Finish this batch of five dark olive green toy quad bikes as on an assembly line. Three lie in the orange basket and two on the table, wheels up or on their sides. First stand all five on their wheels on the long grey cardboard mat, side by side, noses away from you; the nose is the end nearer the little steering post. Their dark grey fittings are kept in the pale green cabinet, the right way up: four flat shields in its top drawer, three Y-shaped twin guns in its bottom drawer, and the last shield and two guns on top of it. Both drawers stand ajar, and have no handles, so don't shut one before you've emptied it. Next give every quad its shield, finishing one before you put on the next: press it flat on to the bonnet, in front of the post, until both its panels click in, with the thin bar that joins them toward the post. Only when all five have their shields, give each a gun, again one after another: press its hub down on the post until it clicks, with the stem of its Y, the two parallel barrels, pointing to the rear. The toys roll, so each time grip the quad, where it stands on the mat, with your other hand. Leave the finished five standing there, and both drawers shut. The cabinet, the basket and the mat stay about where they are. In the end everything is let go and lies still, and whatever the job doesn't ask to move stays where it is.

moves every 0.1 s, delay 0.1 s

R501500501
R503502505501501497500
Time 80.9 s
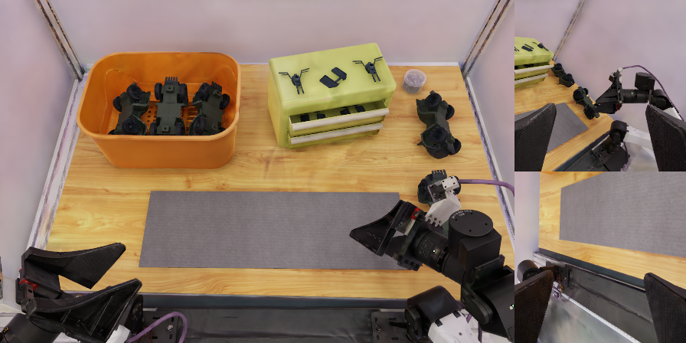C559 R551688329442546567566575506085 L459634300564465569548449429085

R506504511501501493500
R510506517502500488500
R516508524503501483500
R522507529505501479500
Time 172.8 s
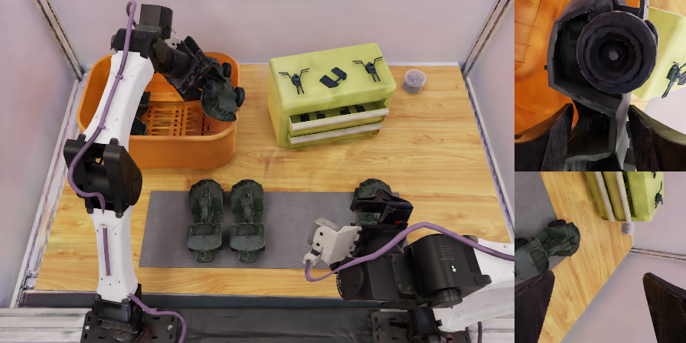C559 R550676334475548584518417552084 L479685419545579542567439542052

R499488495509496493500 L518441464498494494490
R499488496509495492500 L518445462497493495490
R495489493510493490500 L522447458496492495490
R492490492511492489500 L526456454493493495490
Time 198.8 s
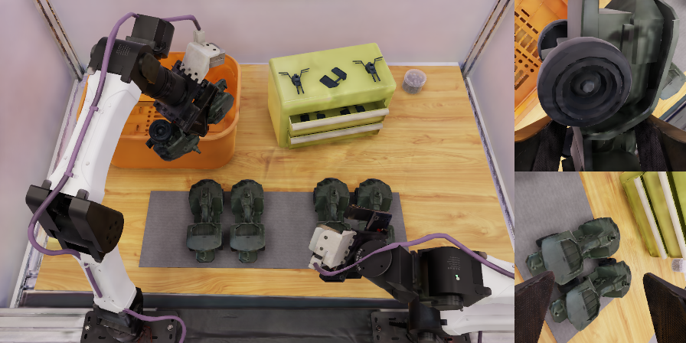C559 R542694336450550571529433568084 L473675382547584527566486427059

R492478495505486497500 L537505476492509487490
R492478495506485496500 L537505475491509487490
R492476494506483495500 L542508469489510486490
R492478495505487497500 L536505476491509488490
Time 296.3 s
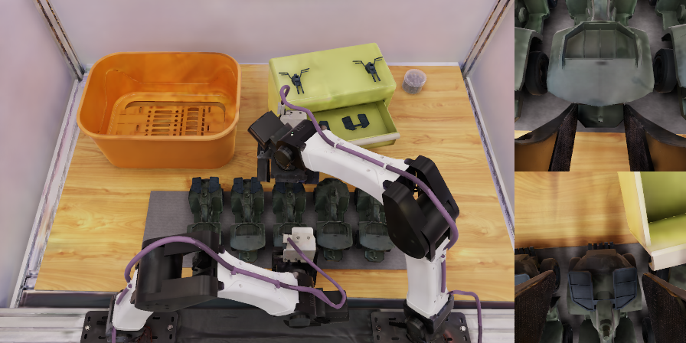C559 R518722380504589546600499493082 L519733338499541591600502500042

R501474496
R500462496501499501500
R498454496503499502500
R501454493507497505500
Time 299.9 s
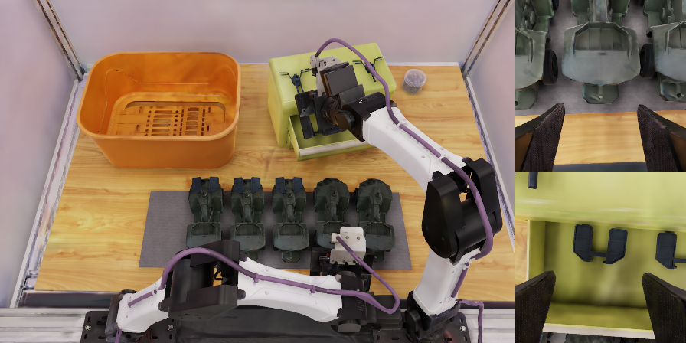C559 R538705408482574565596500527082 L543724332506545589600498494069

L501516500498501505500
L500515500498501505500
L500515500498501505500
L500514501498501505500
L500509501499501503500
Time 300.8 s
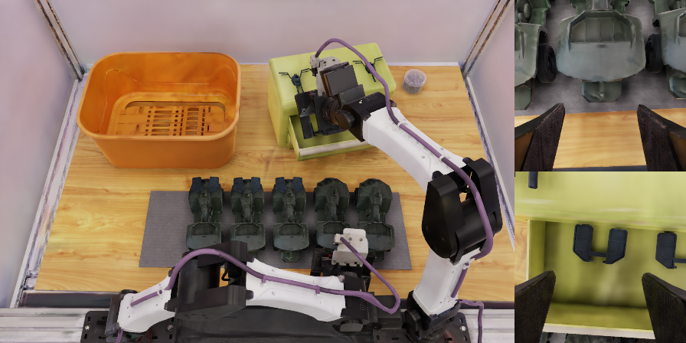C559 R538705408482574565596500527082 L543729332505547588600503493069

hold
hold
hold
hold
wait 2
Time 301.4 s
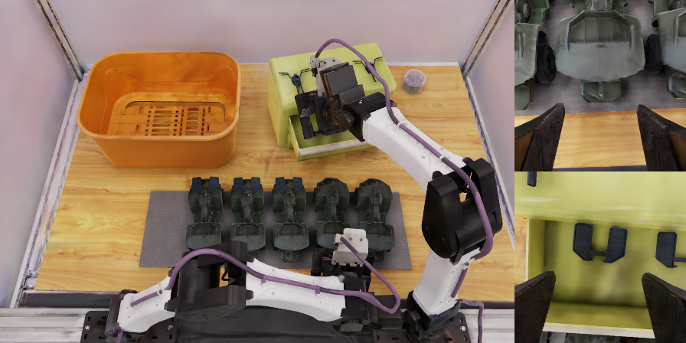C559 R538705407482574565596500527082 L543729332505547588600503493069

hold
R499505505502500501491 L500502505500499499500
R498512509503500502491 L501506509500498500500
R496518513504500502494 L502509512
R495519516505500502500 L501511515
R495515517505500502500 L500512513
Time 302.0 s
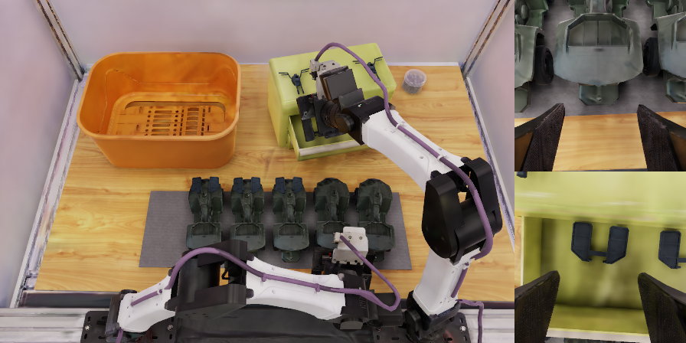C559 R538708408482574565596500527074 L543729334505547588600501494069

R495517517504500502500 L499515511
R496520516 L498517509500500503500
R497524514 L497518508500500504500
R498524512 L497516507500500504500
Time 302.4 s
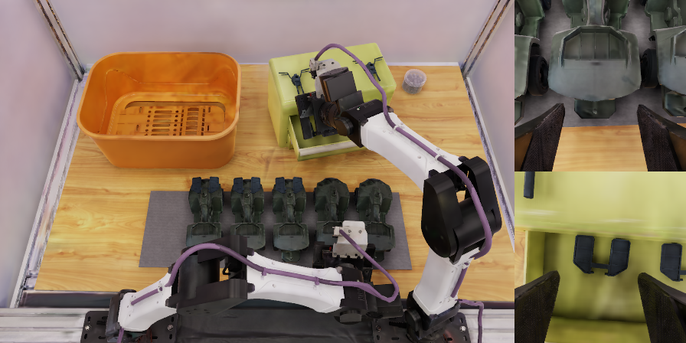C559 R537709411480570569596500527074 L544729337505546589600499495069

R498521509 L496516505500500504500
R498518507 L495516504499500505500
R498516507 L494516503499500505500
R499516506 L494515503499500505500
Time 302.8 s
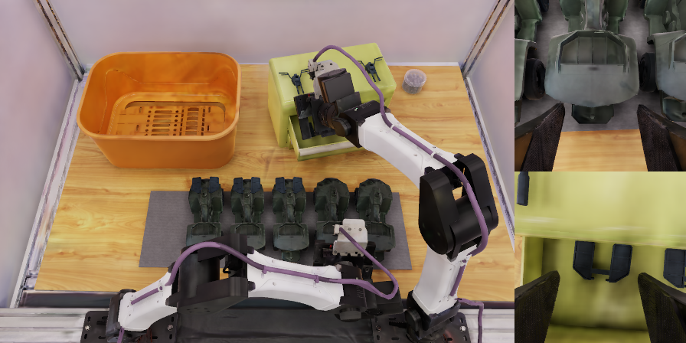C559 R537710411480570569596500527074 L545729338505546589600498495069

R500517506 L494515502499500505500
R499516504 L495514502499500504500
R500511503 L497510501
R500503502 L499504500
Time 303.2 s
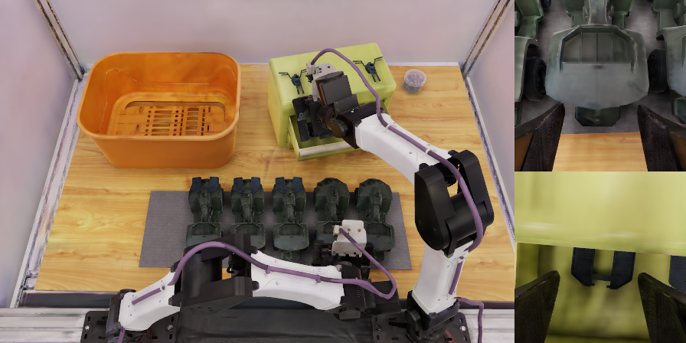C559 R536715412481571568596500527074 L543733338503547588600503495069

R500500503
R499502504 L501498500
R499505504 L501498500
R499508503 L500498500
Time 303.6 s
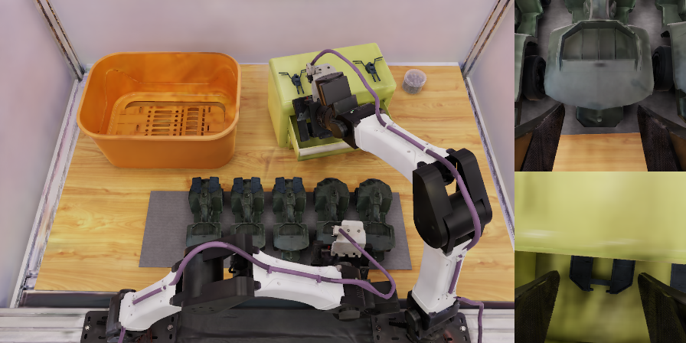C559 R536715413480570569596500527074 L543734338503547588600503495069

R499506502 L500498500
R500504501
hold
hold
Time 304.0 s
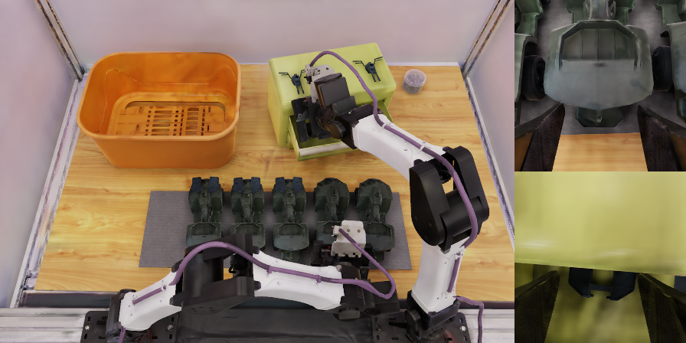C559 R536716414480570569596500527074 L543734338503547588600503495069

hold
L500498500
L500498500
L500498500
L501498500
L501497500
L501497500
L501497500
L501497500
R500501499 L501497500
R500502499 L501497500
R500502499 L501497500
R500502499 L501497500
R500502499500500499476 L501498500501500499460
R500502499500500500476 L501498500501500500460
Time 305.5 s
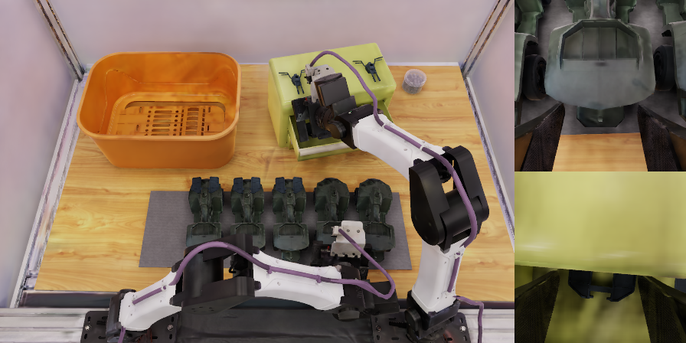C559 R536716414480570568596501528068 L543734338503547588600503495058

R500502499500500500482 L501498500501500500472
R500501499500500500487 L501498500501500500488
R500501499500500500487 L501498500501500499488
R500501499500500500487 L501498500501500499488
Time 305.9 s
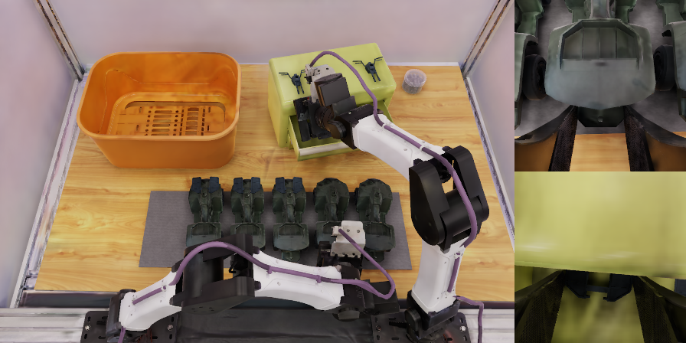C559 R536716414480570569596500528064 L543734338503547588600503495042

R503489495 L501498500
R505476491 L501498500
R508463487 L501498500
R510451484 L500498501
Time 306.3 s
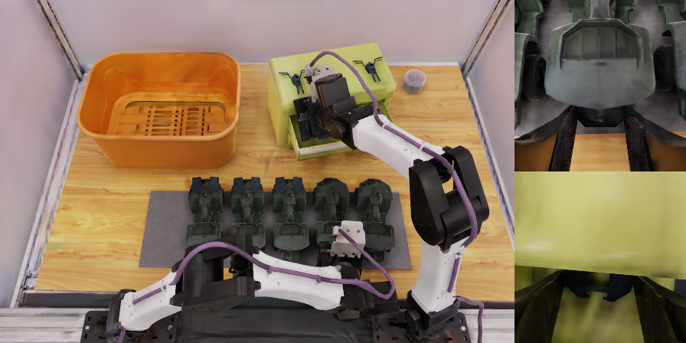C559 R536716413480571568596500528064 L543734338503547588600503495042

R511439484502500501490 L500498501
R510428486506500504490 L500498501
R513431479509500507490 L500498501
R515438470510500509490 L500498501
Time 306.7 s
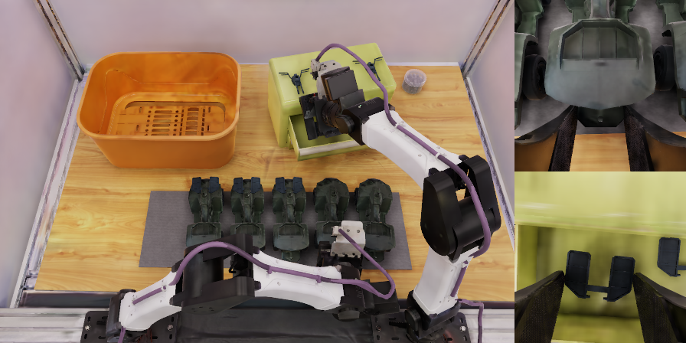C559 R540705408480571567596501527064 L543734338503547588600503495042

R514452471509500509490 L500498501
R512471465507501508490
R509484463506503507490
R508492459506504507490
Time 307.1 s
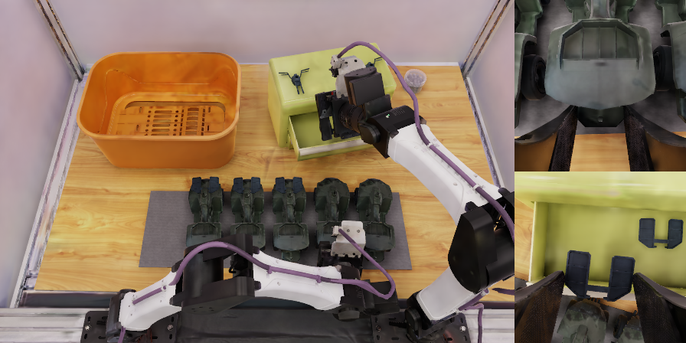C559 R545697397478566571596504527064 L543734338503547588600502495042

R504493460506506506490 L499498501
R498493464507508505490
R495496468506509503490
R495505476502512500490
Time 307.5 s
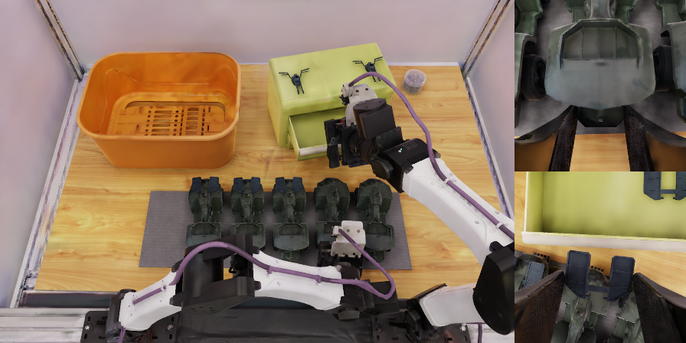C559 R547701383479566572597505524064 L543734338503547588600502495042

R496507486501514499490
R496507492500514498490
R499509493499513497490
R501512496498511497490
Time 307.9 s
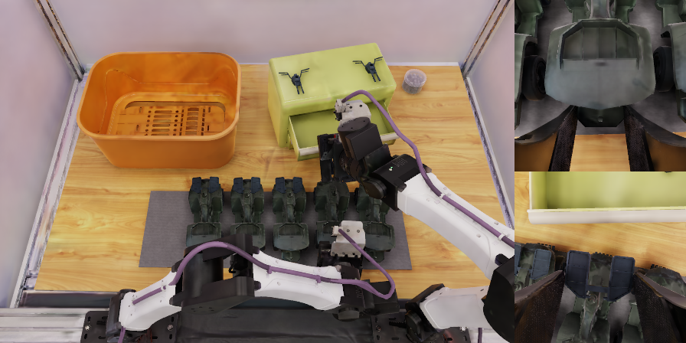C559 R544704379486567573599504516064 L543734339503547588600502495042

R502512497498509497490
R502510499498508497490
R501508499499506498490
R500506499499505498490
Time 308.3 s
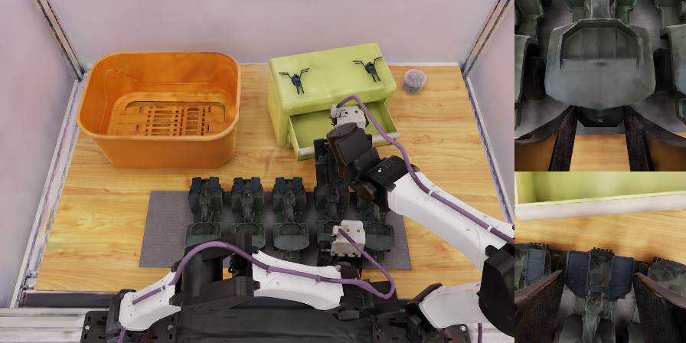C559 R544709378491569571599501511064 L543733339503547588600502495042

R500505499500505498490
R499504500500505498490
R500502500500504499490
R500499500501504499490
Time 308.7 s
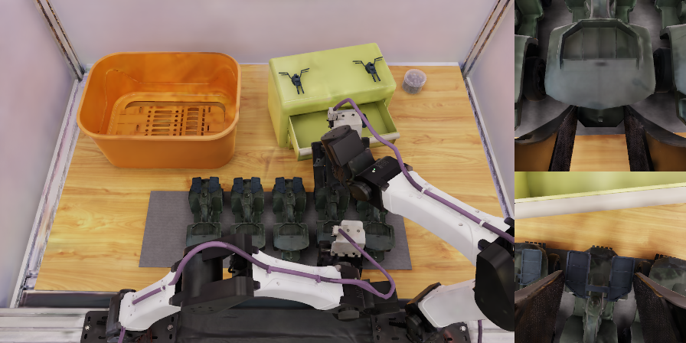C559 R543711378494571570600500509064 L543733339503547588600502495042

R501496500502503500490
R501496500502503500490
R501496500502503500490
R500494501502503500490
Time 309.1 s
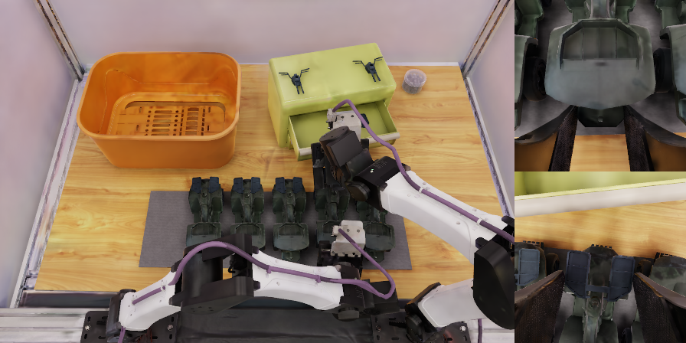C559 R544712378495571570600499508064 L543733339503547588600502495042

R500494501
R500494501
R500495501
R500495501
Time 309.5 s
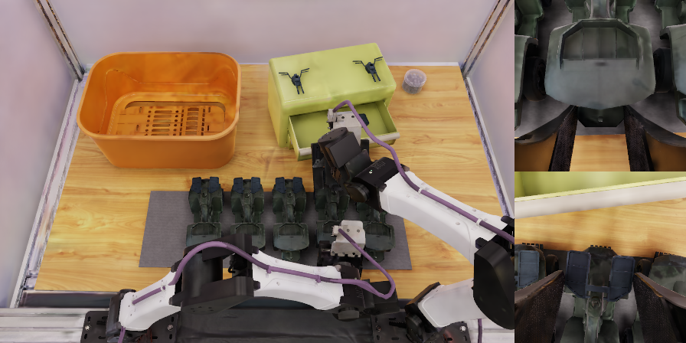C559 R544712378496570571600499506064 L543733339503547588600502495042

R499496501
R499496501
R498496501
R498495502
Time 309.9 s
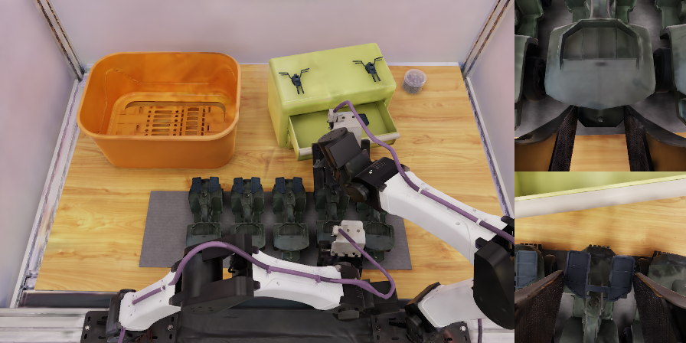C559 R544712378497571571600498506064 L543733339503547588600502495042

R497500502501499501490
R497506501500498501490
R497511500
R497515500
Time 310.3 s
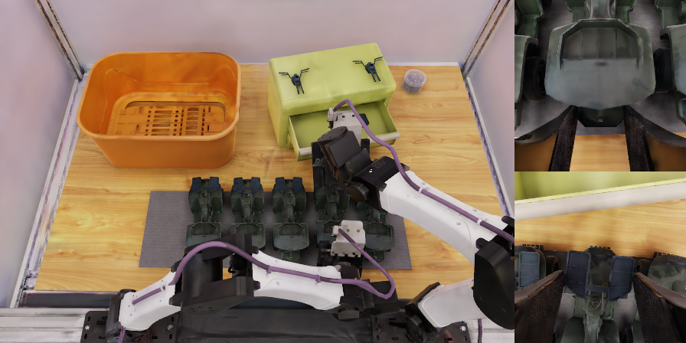C559 R544711378497570571600499506064 L543733339503547588600502495042

R497515500
R498519499
R498520498498497500490
R499521498498497499490
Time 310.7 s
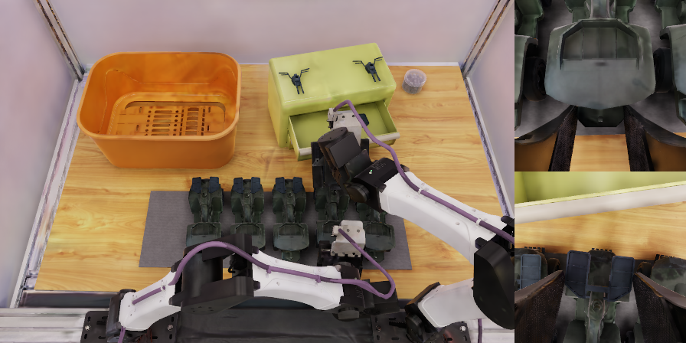C559 R543711379496569572600500506064 L543733339503547588600502495042

R499520498498498499490
R498518498498498499490
R499516498498498499490
R499515498498498499490
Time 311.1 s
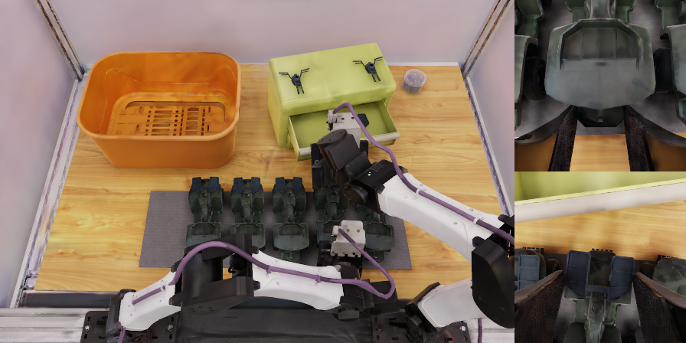C559 R543713379496569572600500506064 L543733339503547588600502495042

R500515497498498499490
R500515497497498499490
R500513497497498499490
R499508499
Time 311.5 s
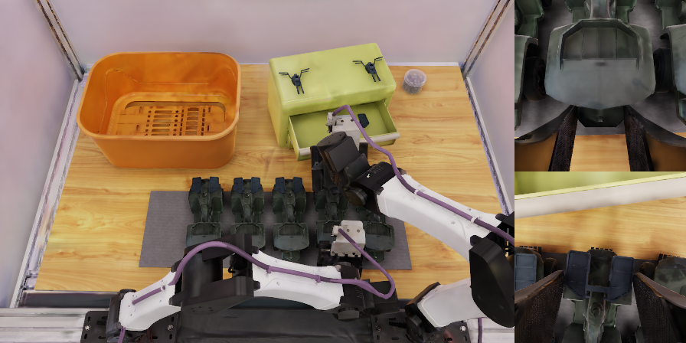C559 R544716378496570571600499506064 L543733339503547588600502495042

R498506500
R499506500
R500507500
R500505500
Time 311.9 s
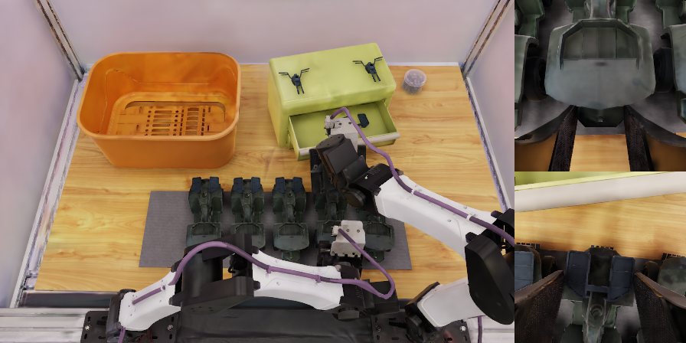C559 R543718378495571571600499507064 L543733339503547588600503495042

R499502501
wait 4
R500502501
R500505501
R500507501
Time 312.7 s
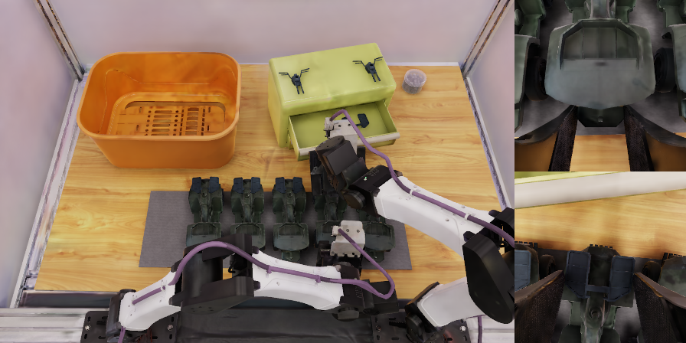C559 R543719378495571571600499508064 L543733339503547588600503495042

R500509501
R500511500
R501512499
R501510498 L502500499
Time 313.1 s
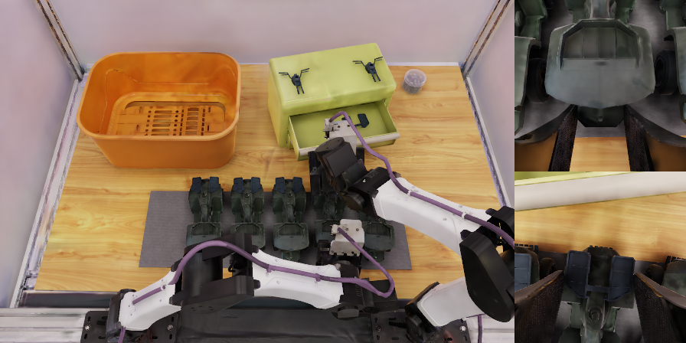C559 R543720379494570572600500508064 L543733339502547588600503496042

R502509498 L502500499
R502508497 L502500499
R502507497 L502500499
R502505497 L502500499
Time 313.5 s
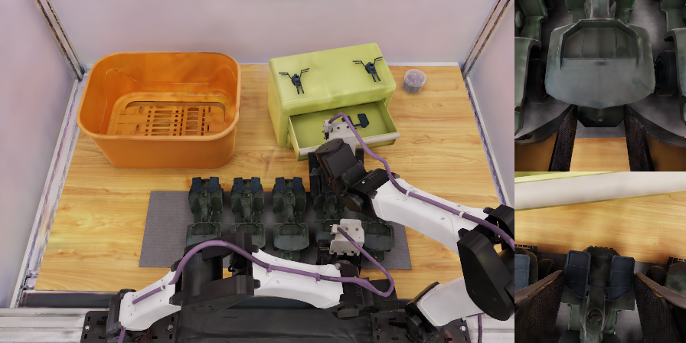C559 R543721379494570572600499508064 L543733339502547588600503496042

R502505497 L502500499
R502505497 L502500499
R502505498 L502500499
R502505498 L502500499
R502505498
R501505497
R501504497
R501504497
R502505498
R502501497
R501497497
R501498497499500500519
R501498497499500500519
R502498498499500500516
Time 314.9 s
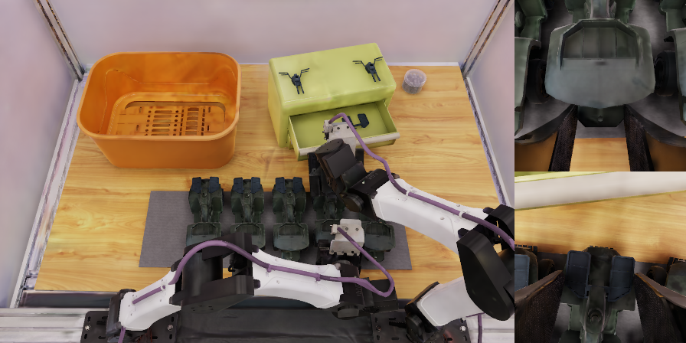C559 R543721378494570571600500509080 L544733339503546588600501496042

R502496499 L498501501
R501494500 L495502503499499503490
R501494500 L495502503499499503490
R501494500 L495502503
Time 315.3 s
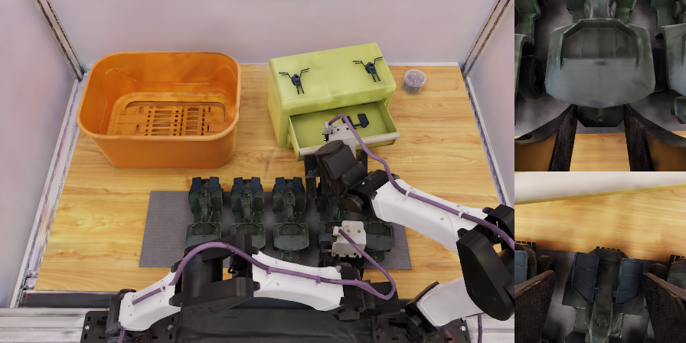C559 R543722378494571571600500509081 L544733338504547588600501495042

R501494501 L495502503
R500494501 L496502502
R499481502 L497502501
R498467504 L498502501
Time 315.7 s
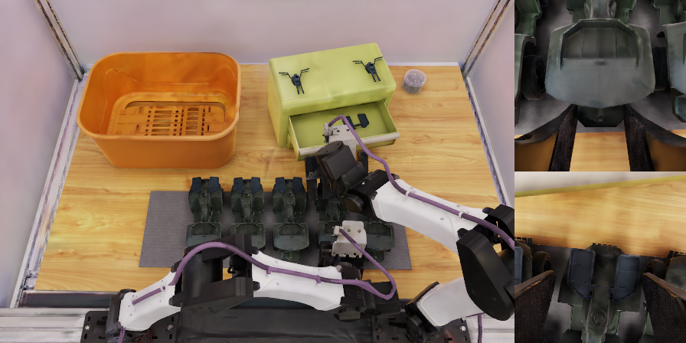C559 R544723376495573569600498509081 L544733338504547588600502495042

R498454506503500502500 L498502501
R500448507504499502500 L498502501
R508452508504497502500 L498503501
R517458511504495501500 L499502501
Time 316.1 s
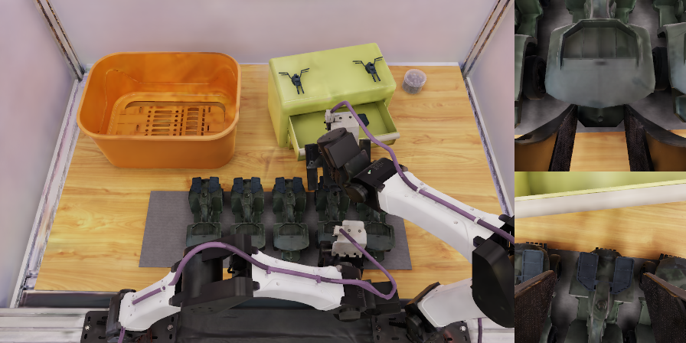C559 R543710378493570571600500509081 L544733338504547588600502495042

R517469510504495500500 L499502501
R516471518504493500500 L499502501500499500528
R513471525504490500500 L499502500500500500528
R514469532504489500500 L499502500500500500523
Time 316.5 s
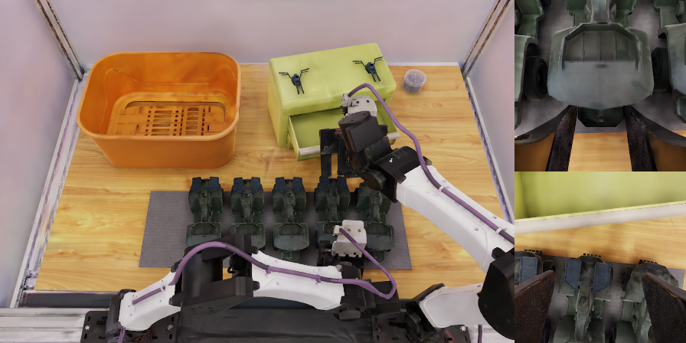C559 R549701382491569572599503511081 L543733338503547588600502495067

R515474540504490499495 L499503500
R511484542501489498495 L500503500
R509492544499489497500 L500503500
R510500544499490497500 L499499495
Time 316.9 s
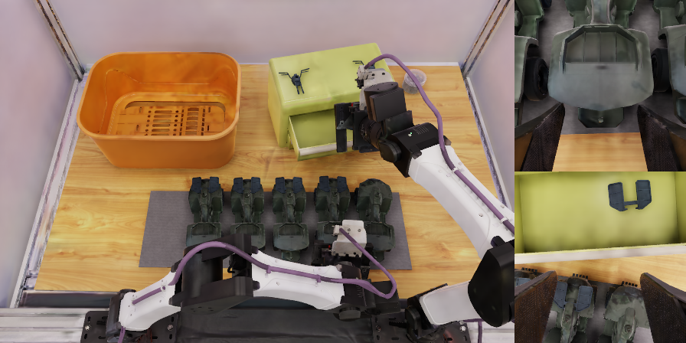C559 R555693393487567573599503514078 L543733338503547588600502495069

R512505544501491497500 L499495489
R511509541502491497500 L498492486
R510517539503492498500 L499488483501501499500
R507521540506493499500 L501485479501503497500
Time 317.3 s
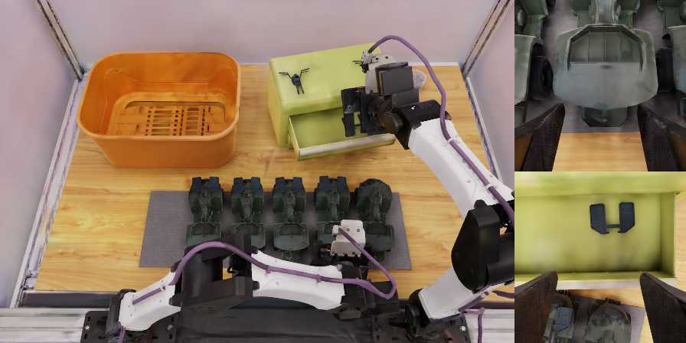C559 R561698404486571569598501518078 L543732338502547588600503496069

R505522540508493500500 L501484477502504497500
R501513532508494500500 L503478474504508493500
R499508523507495500500 L503472473507511491500
R497502514506496500500 L511466473511515491493
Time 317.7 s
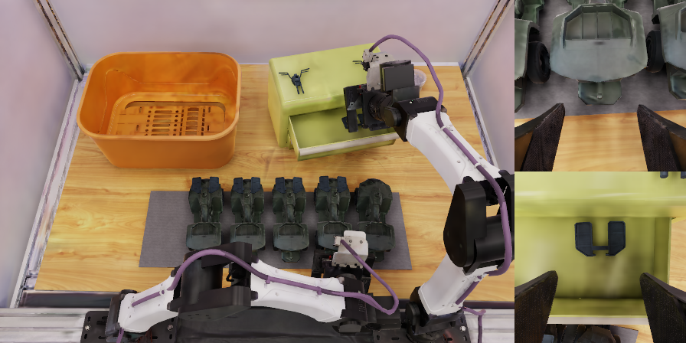C559 R563704411484570570598502520078 L542732331508544589599503490069

R497500511506496500500 L525460474515518490493
R498502510505497499500 L540467485517518493494
R498503508504497499500 L544477495517517497500
R499503507503498499500 L540482501513513499500
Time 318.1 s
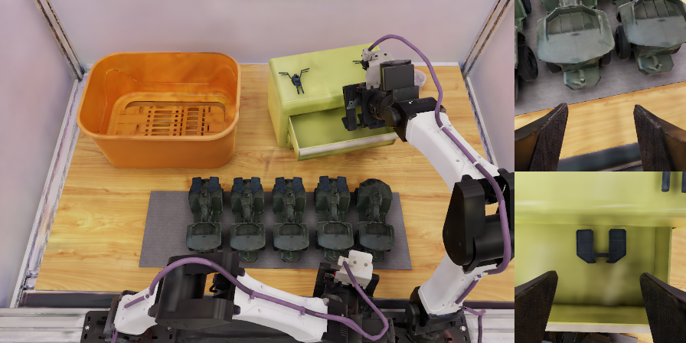C559 R563703413483568572597501522078 L550725325526532591596500473062

R499502506 L535491505510510499500
R500502504 L527502508507507500500
R500502501 L521511510505506501500
L517514510503505502500
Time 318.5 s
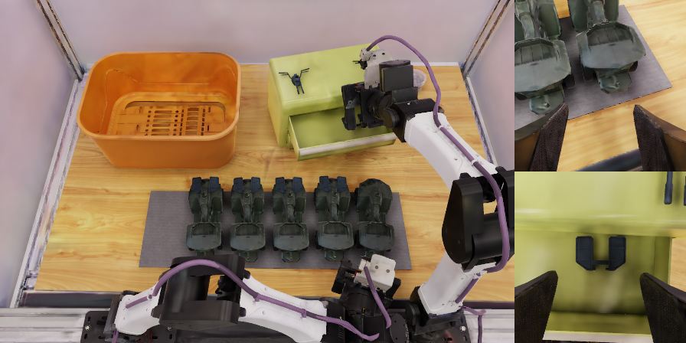C559 R562704414482566573597500524078 L559723328532523592594501466062

L515511506502506501500
L514509503501506500500
L514508501500506499500
L513510500499507500500
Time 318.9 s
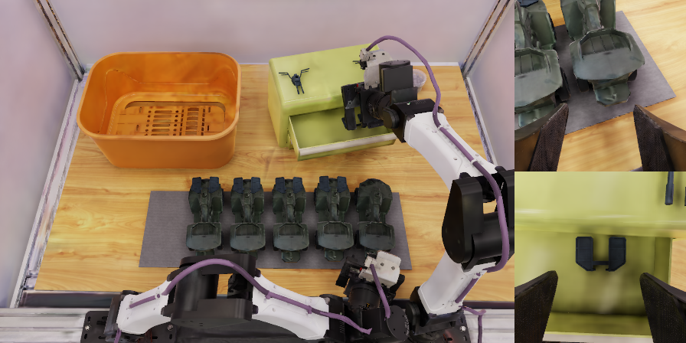C559 R562704414482566573597500524078 L561724331533520592594502466062

L513513500499507501500
L513513500498507501500
L512512498498507501500
L510509497498506500500
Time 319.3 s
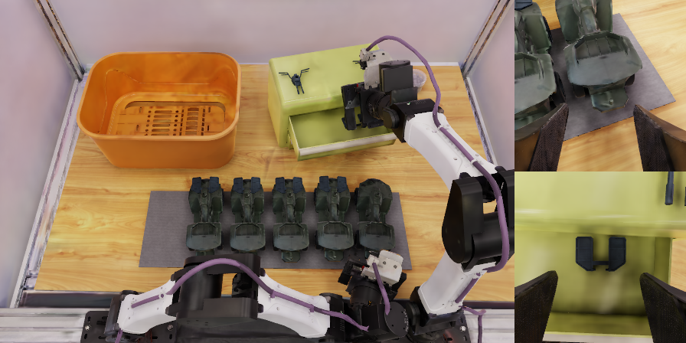C559 R562704414482566573597500524078 L562726332534519592594504465062

L510506495498506499500
L509505495498506499500
L509506495498506500500
L508507495497506500500
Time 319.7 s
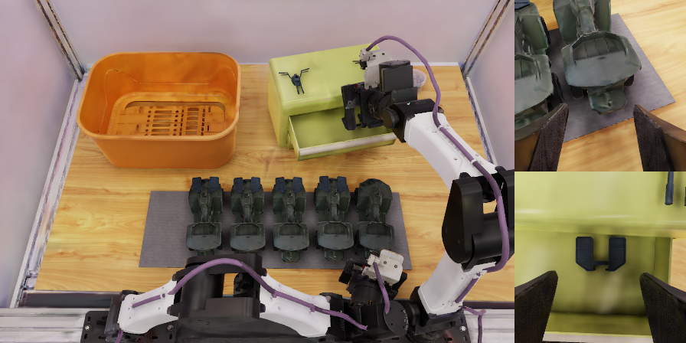C559 R562704414482566573597500524078 L563726332535519592593503464062

L506507495498505501500
L504506496498504501500
L502504498
L500502499
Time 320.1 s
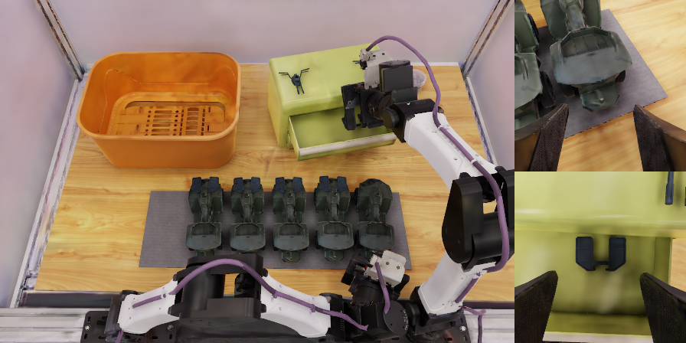C559 R562704414482566573597500524078 L565727331538521590592502460062

hold
hold
hold
hold
